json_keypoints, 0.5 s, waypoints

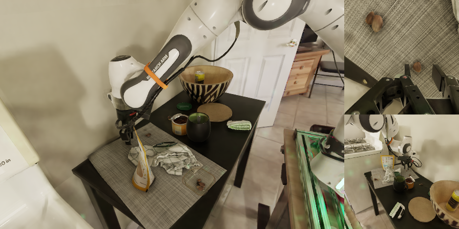R 725 101 35, 7 3 -100, -35 94 0, 38. Camera 282 573 542, 38 -76 -54, -91 -42 -4
{"arm": {"points": [716.3, 97.3, 154.9, 735.4, 74.0, 35.2, 715.0, 128.0, 35.3]}}

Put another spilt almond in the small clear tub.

{"arm": {"points": [719.3, 98.3, 125.2, 737.9, 74.8, 5.6, 718.4, 128.6, 5.6]}}
